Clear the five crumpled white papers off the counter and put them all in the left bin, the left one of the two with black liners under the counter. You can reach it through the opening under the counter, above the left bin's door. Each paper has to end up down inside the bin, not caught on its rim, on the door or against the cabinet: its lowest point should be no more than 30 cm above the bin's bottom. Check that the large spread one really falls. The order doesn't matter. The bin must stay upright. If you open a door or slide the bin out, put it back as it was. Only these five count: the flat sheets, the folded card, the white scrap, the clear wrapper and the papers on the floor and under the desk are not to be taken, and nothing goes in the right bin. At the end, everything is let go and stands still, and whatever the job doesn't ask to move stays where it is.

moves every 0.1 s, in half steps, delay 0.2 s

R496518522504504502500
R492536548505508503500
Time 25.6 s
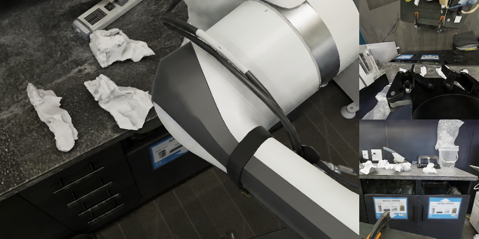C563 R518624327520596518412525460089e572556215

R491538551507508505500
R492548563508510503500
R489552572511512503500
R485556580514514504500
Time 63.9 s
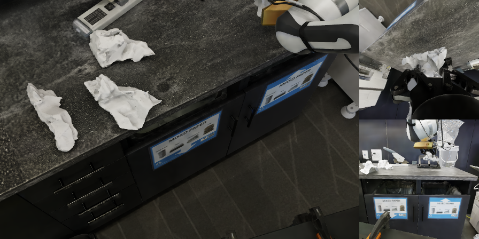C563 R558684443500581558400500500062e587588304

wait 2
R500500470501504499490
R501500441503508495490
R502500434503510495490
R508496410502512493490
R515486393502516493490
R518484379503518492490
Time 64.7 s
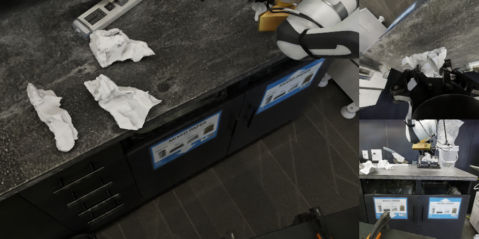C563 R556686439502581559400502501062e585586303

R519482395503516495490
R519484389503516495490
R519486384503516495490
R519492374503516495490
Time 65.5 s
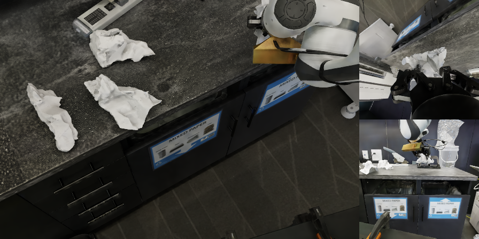C563 R557687417513579560401509510062e576572292

R519502398502516493490
R517506399503516495490
R516512398505516493490
R516524389506516492490
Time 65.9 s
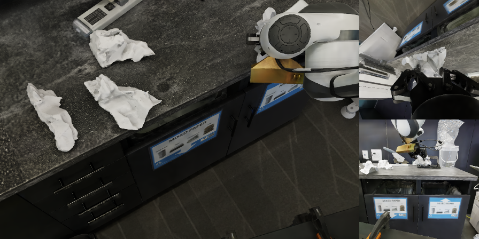C563 R557690405517578560402512513062e573568286

R515516406505514493490
R511522410505512493490
R509528411507512493490
R505540407507512493490
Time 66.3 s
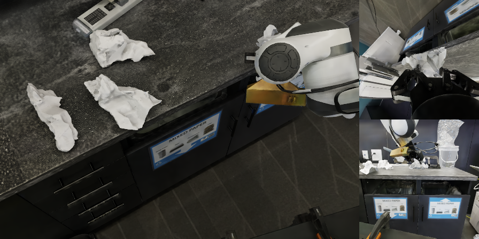C563 R557695393522577560403515517062e571565283

R505532421507510496490
R500538428507508496490
R498544432509508495490
R494558427509508495490
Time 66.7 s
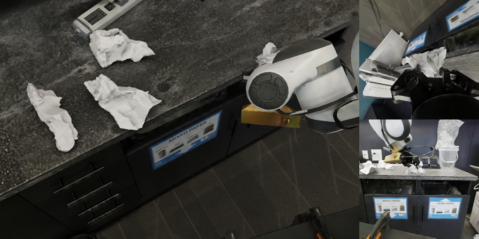C563 R557702384527575560404517521061e569565282

R492550440506506498490
R489560446507504499490
R487566450507504499490
R485578447510504499490
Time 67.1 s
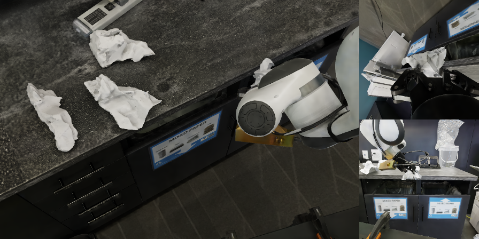C563 R555709376530573562405520523061e568566284

R487564455507502499490
R481568458508502500490
R478570463508500500490
R475578463511500501490
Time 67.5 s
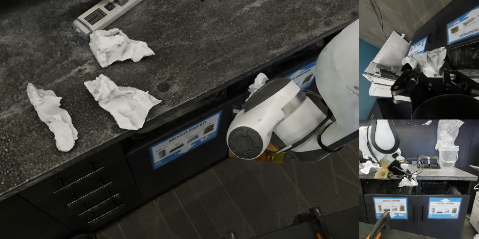C563 R553719371531571563405521524061e566571290

R481562469507500502490
R473566476508498503490
R467570484510496502490
R469562490511496503490
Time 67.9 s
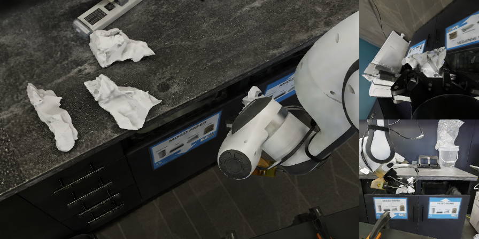C563 R549729367532568566405522523061e563577297

R456568496513494502490
R447570504514492504490
R452560506514494504490
R441554518515492505490e488570543
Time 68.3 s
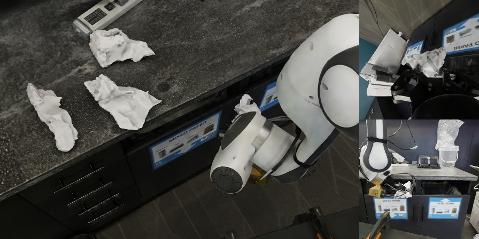C563 R545738366530565570405522521061e560585303

R435546529517488504490e491572541
R443534529515490505490
R441526536515490505490
R437518543517488504490
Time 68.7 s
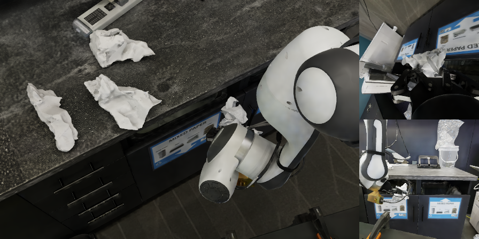C563 R536745369526559576404521517061e556594309

R441510539517488504490e500546521
R434504543518486502490e499546520
R431500546520484504490
R444500539515486502490
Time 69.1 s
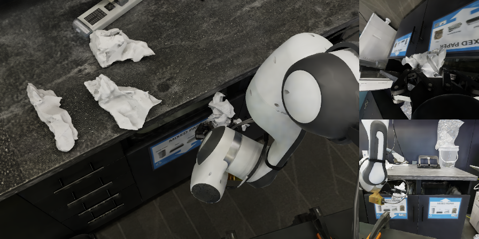C563 R527747376521552583403519512061e555602312

R442494543518484500490
R435488544521482500490
R440488538518484500490e485532508
R434490540521482500490e480538507
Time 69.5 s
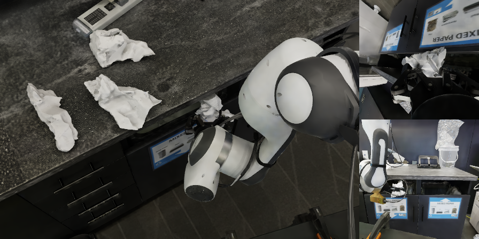C563 R518747383514544588402518507061e553607314

R431492546523482501490
R440494540520484501490
R438502545520484501490
R441506545518484500490
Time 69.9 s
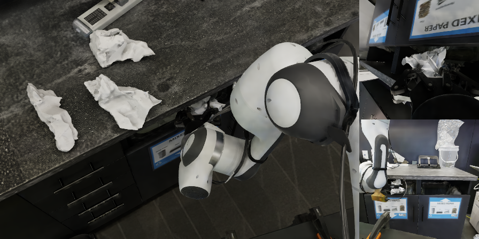C563 R508744390506535594401517501061e551612315

R444508545518484500490
R461510532513488499490e461530495
R466508528510490499490e461524492
R467506524508490500490
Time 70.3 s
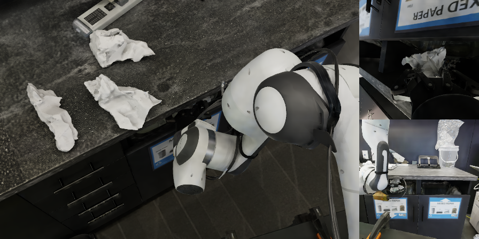C563 R500744397500527596401516495061e548618316

R467502524508490503490
R472504520507490505490
R478506517504492504490
R482508513502492506490e471508491
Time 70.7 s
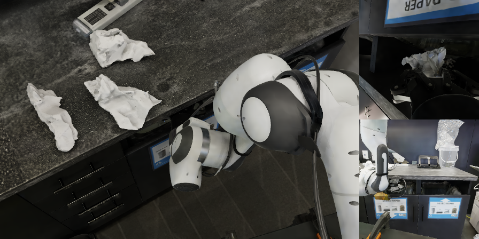C563 R495744400497522598402518493061e544621315

R482508513502492506490e468506488
R478506511502492506490
R478508511500492506490
R485508508498494504490
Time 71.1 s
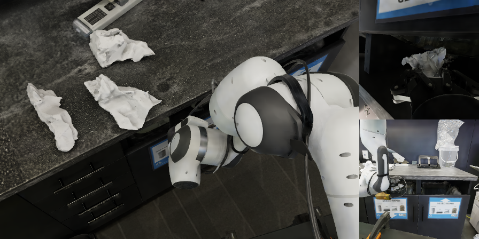C563 R493744403495518598402518492061e541623315

R493510504497494505490
R497510500497496505528
R499510499496496504528
R497510497494496505528
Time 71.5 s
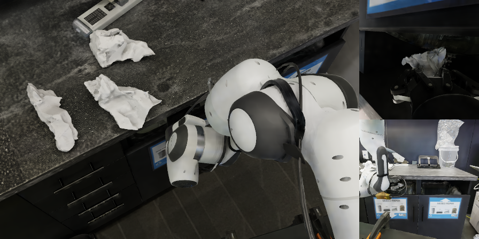C563 R491744404494517598402519491061e539624314

R497510497494496505520
R497506497497496505511
hold
hold
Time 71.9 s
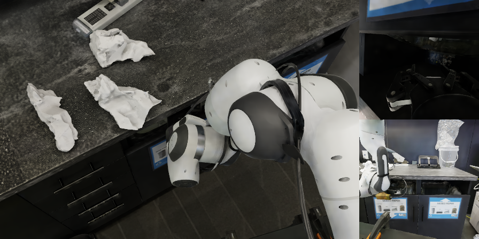C563 R491745404493518598402517490088e539624314

hold
R500496500
R500496500
R500496500
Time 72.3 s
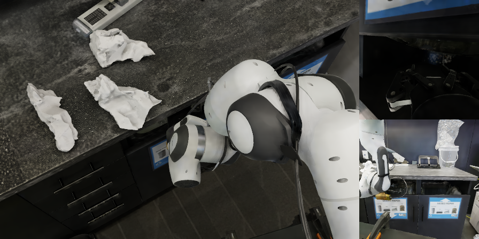C563 R491746404492519598402516489089e539625314

R500496500
R500496500
hold
hold
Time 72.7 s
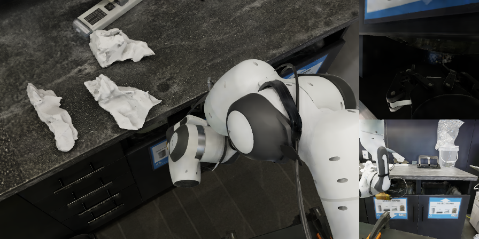C563 R491746404492518598402516489089e539624314

hold
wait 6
R510510469490500495500
R516520443482500492500
R517516447482500492500
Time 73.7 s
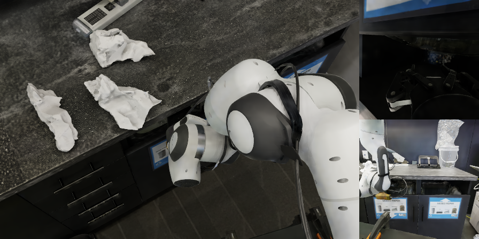C563 R491746404491519598402516488089e539624314

R522510435479500489500
R525504426475500487500
R525500435478502487500
R524490428474500486500
